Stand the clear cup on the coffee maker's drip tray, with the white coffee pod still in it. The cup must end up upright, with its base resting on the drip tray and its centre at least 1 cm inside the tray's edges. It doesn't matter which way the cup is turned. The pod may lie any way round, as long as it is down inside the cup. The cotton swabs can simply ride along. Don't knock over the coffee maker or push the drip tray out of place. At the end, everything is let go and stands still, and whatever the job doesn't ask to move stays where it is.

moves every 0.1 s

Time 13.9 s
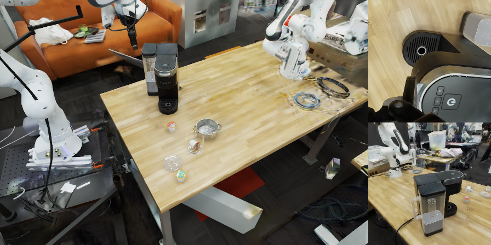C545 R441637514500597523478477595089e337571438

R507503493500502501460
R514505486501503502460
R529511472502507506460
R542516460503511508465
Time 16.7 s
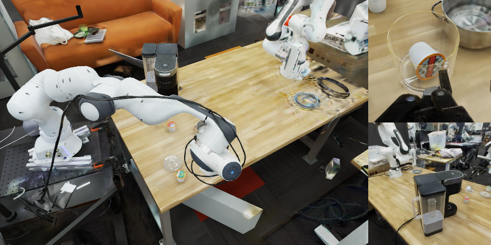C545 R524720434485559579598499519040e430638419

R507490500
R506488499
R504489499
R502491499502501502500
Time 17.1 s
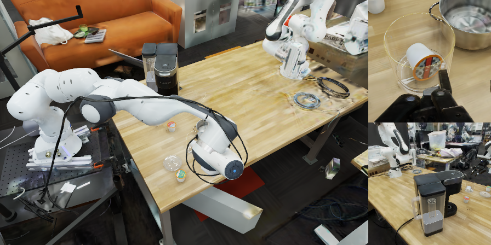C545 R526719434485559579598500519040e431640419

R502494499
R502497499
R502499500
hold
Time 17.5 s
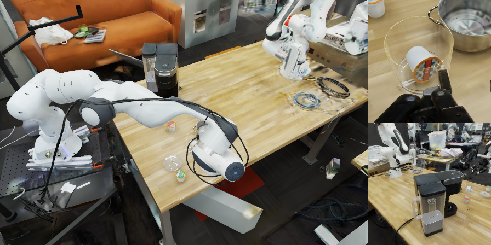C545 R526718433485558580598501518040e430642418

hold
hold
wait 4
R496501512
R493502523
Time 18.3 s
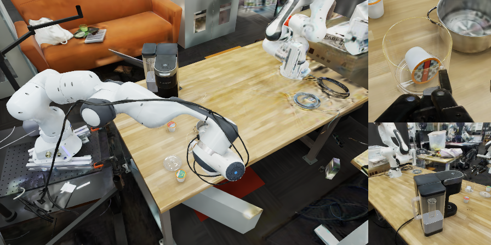C545 R526718435485557581598501518040e431642419

R488507541
R485511555
R483518557
R480523554
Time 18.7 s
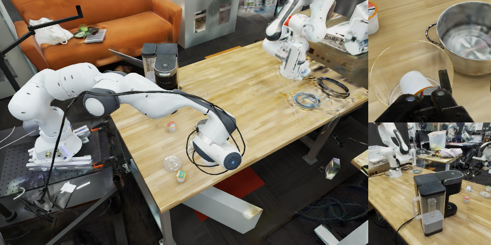C545 R525723450483557581598502519040e432636426

R481523538
R483522522500501497500
R487519508500501497500
R491517501500502497500
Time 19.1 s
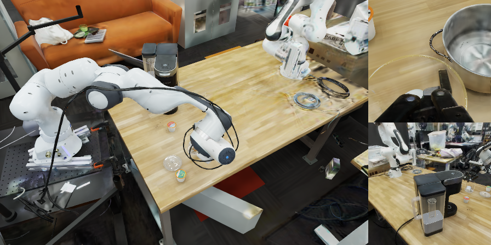C545 R521730458483557581598503519040e432634431

R494511499500501497500
R496507499499501497500
R497504499499501497500
R498503499499501496500
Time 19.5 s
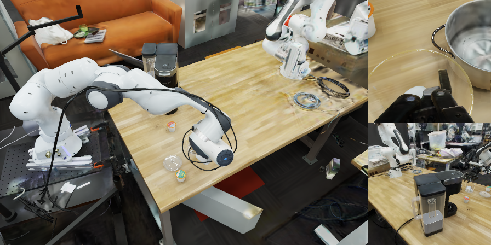C545 R521731458483557581598503518040e432634431

R497503500499501497500
R497502500499500497500
R496501500
R495499500
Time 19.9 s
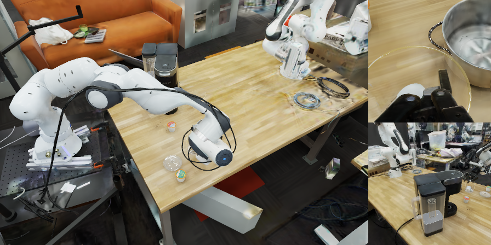C545 R521732458485557581598500518040e432633431

R495499500
R495500500
R497501500
R498502500
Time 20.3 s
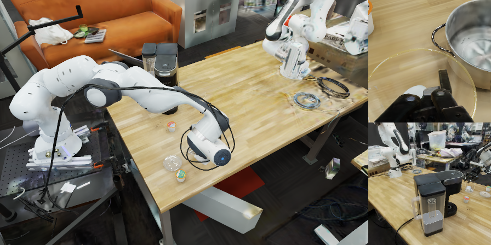C545 R520732458485557581598500518040e431631431

R499502500
R500502500
R500502499
hold
R500502499
R500502499
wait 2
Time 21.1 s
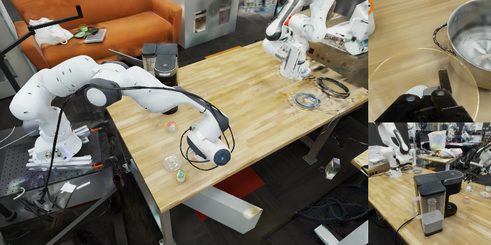C545 R520732458485558580598500518040e431631431

hold
hold
R502500499500500500460
R502500499500500500460
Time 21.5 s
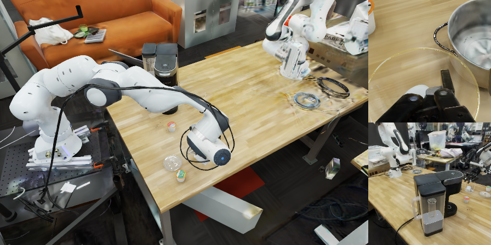C545 R520732458485558580598500518032e431631431

R502500499500500500464
R502500499500500500474
R501501499500500500484
R501501499500500500494
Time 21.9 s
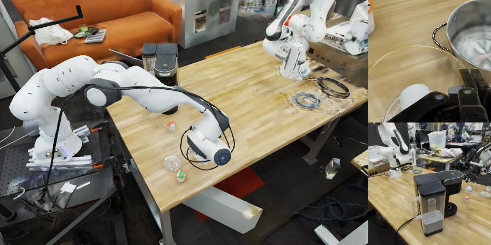C545 R520732458485558580598500518006e431631431

R500501500501500500495
R500501500501500500495
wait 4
R500494500
R500487500
R500470500
R499454501
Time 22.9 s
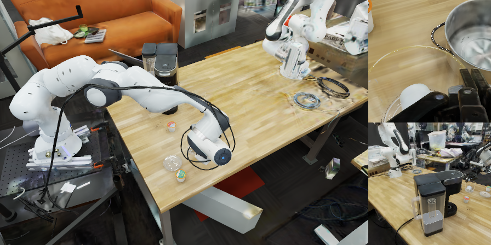C545 R521730457485558580598499518006e431630431

R491434511
R483420520
R465434540
R448453558499501503495
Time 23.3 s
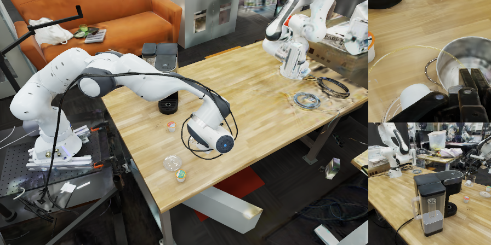C545 R520714463486557581598497519006e428619434

R436478571499501504495
R431495576499502503495
R429503576499503502495
R430505573500503500495
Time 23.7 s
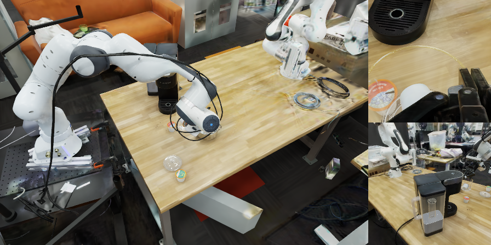C545 R506714485483558580598501521006e421606444

R435503565500503499495
R439501558500503499495
R450497543500503499495
R460495531500503499495
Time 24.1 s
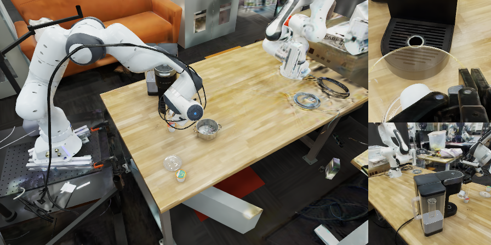C545 R492718503482558580598501521006e415599451

R472492515500503499495
R481490505500503499495
R486489500501503498495
R489490500501503498495
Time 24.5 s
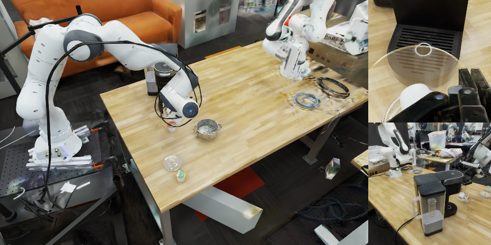C545 R489718505483558580598501520006e413597452

R489490500501503499495
R489491500
R489492500
R489494500
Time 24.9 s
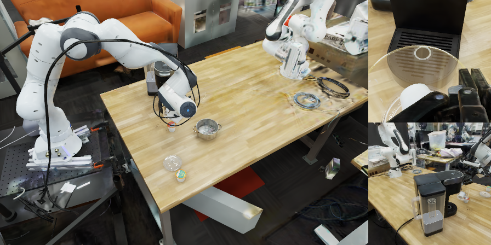C545 R488715505485557581598500518006e411595451

R491498500
R494501501
R498503501
R501503501
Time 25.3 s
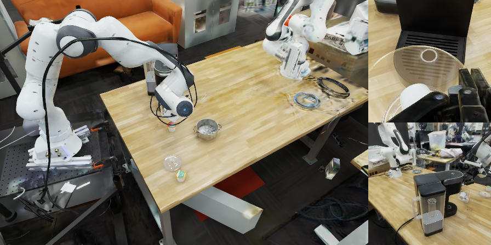C545 R486715505485557581598500518006e410593451

R503502500
R503502500
R503502500
R503502500
R503502500
R503502500
R503502500
R503502501
R503502501
R502501501
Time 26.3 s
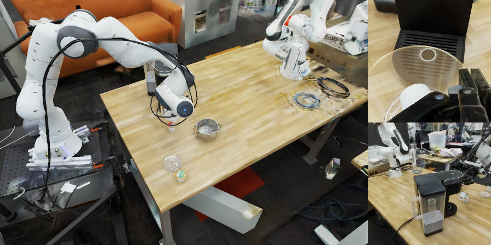C545 R486715505486557581598500518006e410593451

hold
hold
hold
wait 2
R499501510
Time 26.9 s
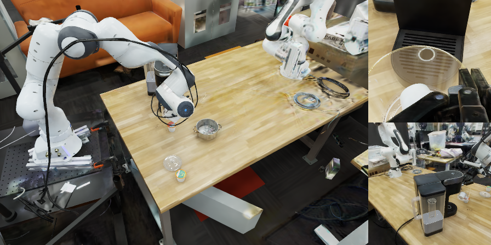C545 R487715505485557581598500518006e410594451

R498502521
R497506539
R497510552
R496516558
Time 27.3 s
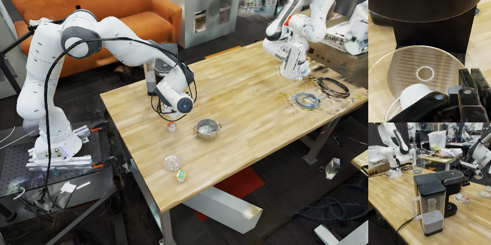C545 R485716516485556582598499519006e411595454

R495519559
R496520545
R499520530
R502519514
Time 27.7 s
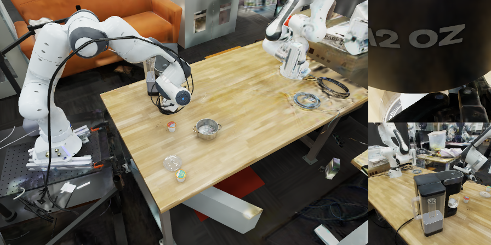C545 R483721531484556581598500520006e412598460

R504517504
R505512499
R504508499
R504504499
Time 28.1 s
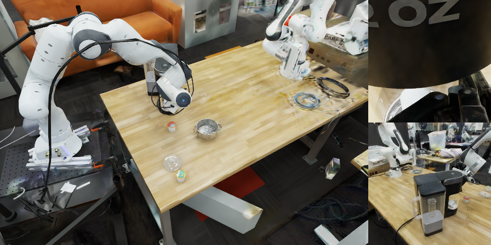C545 R483724532484556581598501519006e414600461

R503502499
R503502499
R502502499
R501502499
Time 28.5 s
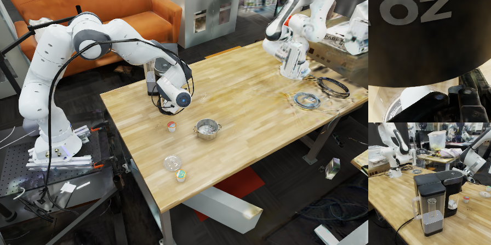C545 R484724531485557581598500518006e414600461

hold
hold
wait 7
R499502499499499499534
R499501499499499499534
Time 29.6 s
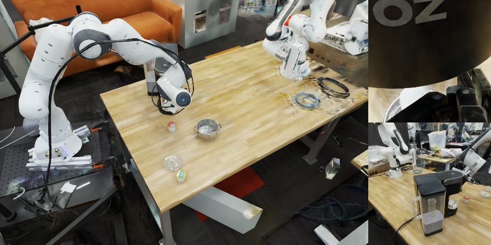C545 R484725531486557581598500518013e414600461

R499501499499499500532
R498499500500499500522
R498499499501499500513
R498498498
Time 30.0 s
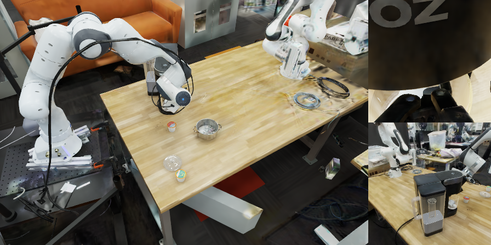C545 R484725532486558580598500518040e414600461

R498498499
R498498499
R498498499
R498498499
R498498499
R498498500
R498498500
R499493498
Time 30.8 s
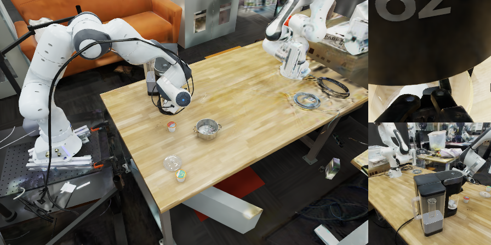C545 R484725531485558580598500518041e414600461

R500487496
R502478486
R503470476
R506461459
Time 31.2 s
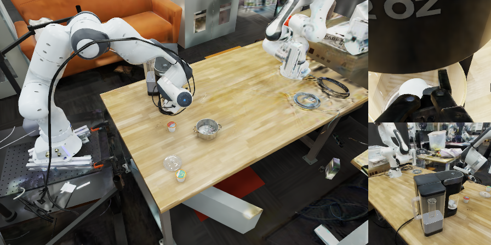C545 R485721527485557581598498519041e413598459

R506455446
R506454440
R505455440499502502500
R502463453499502502500
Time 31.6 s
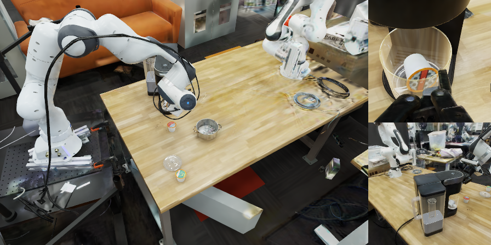C545 R489709509486557581598498519041e409592452

R500472466498501503500
R497483484498501503500
R496491496498501502500
R496495502
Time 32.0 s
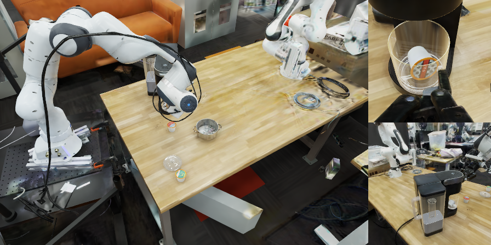C545 R490704502486556581598498519041e407590449

R496497503
R497496503
R498496503
R498496502
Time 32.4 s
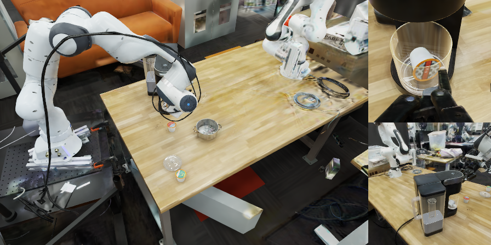C545 R489704503485556581598499519041e407590449

R499497501
hold
hold
R502502498
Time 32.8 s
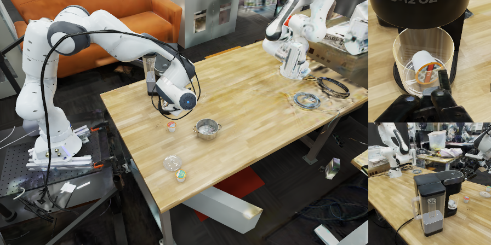C545 R488703503485557581598500518041e405589449

R502503498
R502503499
R502502500
hold
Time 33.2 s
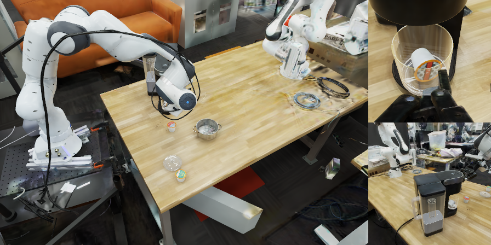C545 R489703503486557581598500518041e405589449

hold
hold
hold
hold
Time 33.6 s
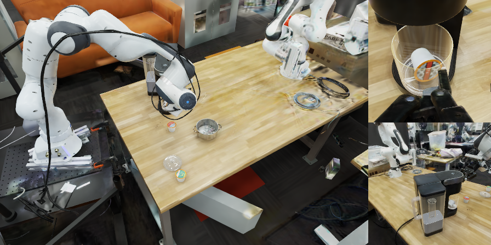C545 R489703503486558580598500518041e405589449

hold
hold
hold
hold
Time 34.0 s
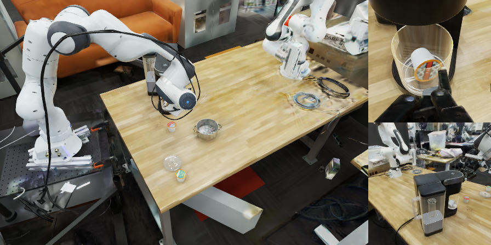C545 R489703503486558580598500518041e405589449

hold
hold
hold
hold
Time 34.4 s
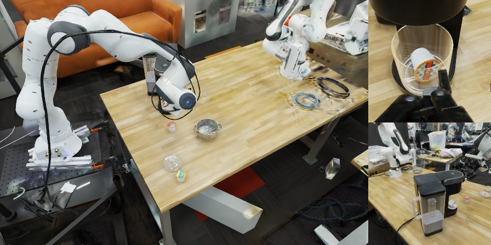C545 R489703503486558580598500518041e405589449

done
